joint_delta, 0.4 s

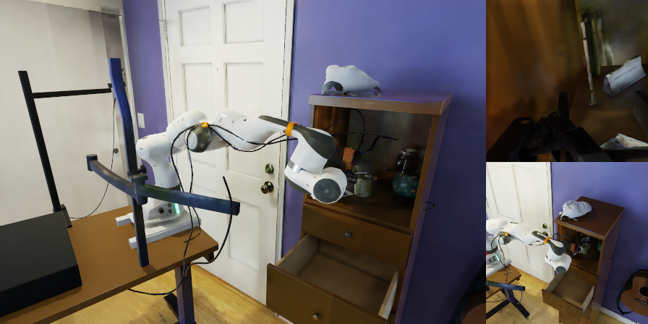R joints -76 60 -3 -49 78 77 78, 632 419 -281, -48 87 -16, 88 45 -15, 57. Camera 1202 -466 77, -75 58 -31, 61 79 0

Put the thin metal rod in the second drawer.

R529533538529539509489484
